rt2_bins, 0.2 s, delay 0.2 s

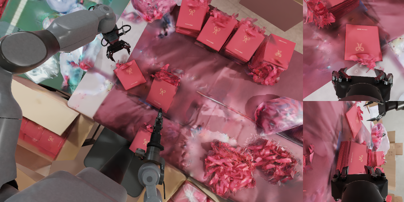R 407 -44 103, 81 30 -50, 46 17 87, 52. L 561 301 42, -14 -22 -96, -86 51 1, 89. Camera 367 -16 951, 8 5 -100, 53 -85 0

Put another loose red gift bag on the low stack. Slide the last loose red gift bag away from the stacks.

0 129 127 128 128 128 127 106 128 128 128 128 128 128 0
